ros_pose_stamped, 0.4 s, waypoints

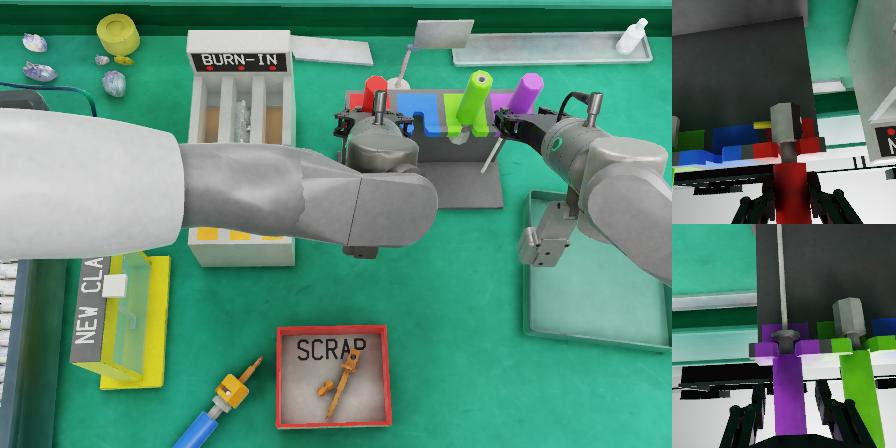R 538 -229 238, 72 -1 -69, 2 100 0, 41. L 546 -43 229, 71 -7 -71, 10 99 0, 26. Camera 155 24 838, 38 -3 -93, -2 -100 2
right_pose: {position: {x: 0.5380, y: -0.2294, z: 0.2378}, orientation: {x: 0.009, y: 0.919, z: -0.002, w: 0.394}}
right_gripper: {position: 0.0411}
left_pose: {position: {x: 0.5457, y: -0.0433, z: 0.2286}, orientation: {x: 0.048, y: 0.922, z: -0.017, w: 0.384}}
left_gripper: {position: 0.0259}

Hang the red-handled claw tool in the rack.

right_pose: {position: {x: 0.5122, y: -0.2301, z: 0.2508}, orientation: {x: 0.008, y: 0.919, z: -0.003, w: 0.394}}
right_gripper: {position: 0.0419}
left_pose: {position: {x: 0.5539, y: -0.0436, z: 0.2264}, orientation: {x: 0.046, y: 0.923, z: -0.018, w: 0.381}}
left_gripper: {position: 0.0000}
